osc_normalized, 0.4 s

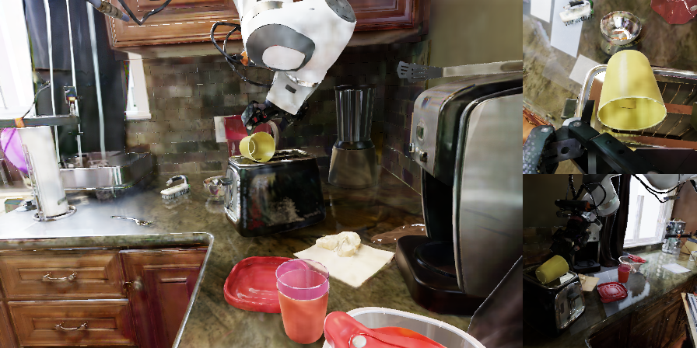R 653 257 259, 5 76 -64, 100 -8 -1, 88. Camera 231 -399 365, 51 82 -27, 84 -54 -5

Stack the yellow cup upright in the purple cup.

[0.002, 0.054, -0.122, 0.002, -0.003, -0.010, -1.00]
